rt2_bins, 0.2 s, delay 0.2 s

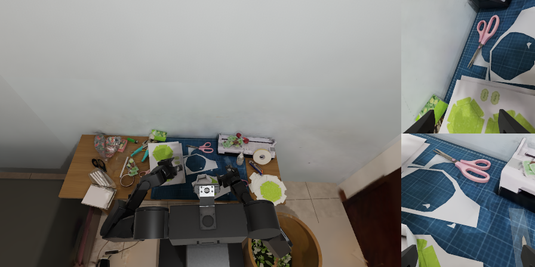R 376 -136 124, 81 35 -47, 42 -91 5, 87. L 381 148 242, 74 -44 -51, -66 -32 -67, 52. Camera -197 48 1354, 57 -4 -82, -4 -100 2

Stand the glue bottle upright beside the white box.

0 134 106 125 137 113 116 32 124 123 131 141 128 112 123
